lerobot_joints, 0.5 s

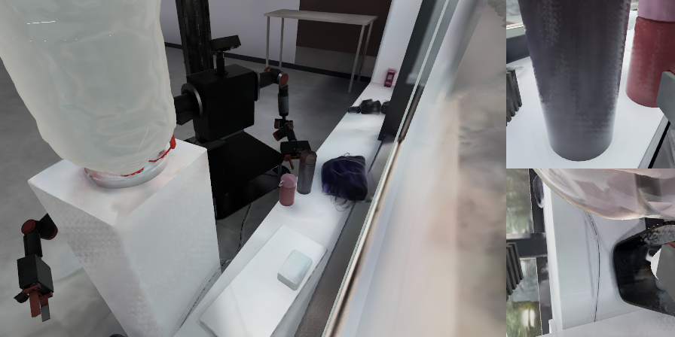R joints 149 -33 61 -19 -38 62 -24, 428 -968 424, 92 -17 -35, -35 -1 -94, 70. L joints -88 -80 146 -119 38 35 -39, 479 90 483, 82 -56 -14, -56 -83 0, 70. Camera 1113 -736 1239, -61 51 -60, 64 76 0
{"right_j1.pos": 148.5, "right_j2.pos": -32.6, "right_j3.pos": 61.5, "right_j4.pos": -18.9, "right_j5.pos": -38.2, "right_j6.pos": 62.3, "right_j7.pos": -24.0, "right_grip.pos": 100, "left_j1.pos": -87.6, "left_j2.pos": -79.9, "left_j3.pos": 145.6, "left_j4.pos": -119.1, "left_j5.pos": 37.7, "left_j6.pos": 35.2, "left_j7.pos": -39.3, "left_grip.pos": 100}

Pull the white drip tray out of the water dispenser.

{"right_j1.pos": 148.5, "right_j2.pos": -32.5, "right_j3.pos": 61.5, "right_j4.pos": -19.0, "right_j5.pos": -38.2, "right_j6.pos": 62.2, "right_j7.pos": -24.0, "right_grip.pos": 99, "left_j1.pos": -86.3, "left_j2.pos": -80.3, "left_j3.pos": 145.9, "left_j4.pos": -121.5, "left_j5.pos": 36.9, "left_j6.pos": 36.8, "left_j7.pos": -36.6, "left_grip.pos": 100}
